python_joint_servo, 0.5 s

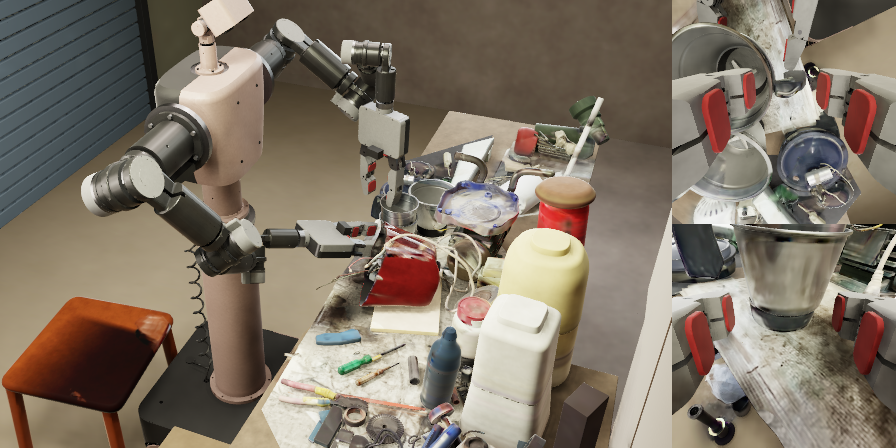R joints -61 112 -21 -38 120 -37 -62, 393 202 31, 63 71 -32, 75 -66 3, 106. L joints -145 -91 142 -104 -56 130 33, 359 258 135, 0 0 -100, -90 43 0, 71. Camera 883 -1532 1310, -29 77 -56, 94 35 0
right.servo_j([-1.056, 1.961, -0.373, -0.669, 2.102, -0.645, -1.087])
right.gripper.move(0.106)
left.servo_j([-2.530, -1.596, 2.474, -1.819, -0.983, 2.265, 0.572])
left.gripper.move(0.071)

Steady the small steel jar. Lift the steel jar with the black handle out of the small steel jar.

right.servo_j([-1.057, 2.024, -0.288, -0.522, 1.980, -0.550, -1.009])
right.gripper.move(0.101)
left.servo_j([-2.455, -1.585, 2.498, -1.843, -0.910, 2.241, 0.596])
